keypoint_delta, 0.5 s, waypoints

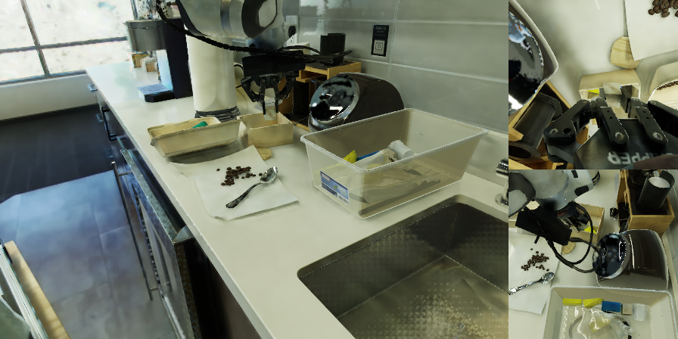R 26 258 858, 4 96 26, -100 5 -6, 29. Camera 377, -3 45 89, 100 6 0

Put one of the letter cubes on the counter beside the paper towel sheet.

R483492282497502472562497502
